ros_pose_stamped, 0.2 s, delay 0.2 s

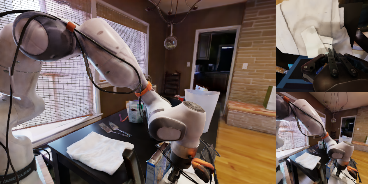R 436 -402 73, 5 15 -99, -99 -14 -8, 8. Camera 9 -609 543, 70 68 -22, 70 -71 1
pose: {position: {x: 0.4365, y: -0.4016, z: 0.0733}, orientation: {x: -0.753, y: 0.653, z: 0.027, w: 0.073}}
gripper: {position: 0.0084}

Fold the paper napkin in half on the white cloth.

pose: {position: {x: 0.4448, y: -0.4020, z: 0.0597}, orientation: {x: -0.752, y: 0.654, z: 0.034, w: 0.073}}
gripper: {position: 0.0003}
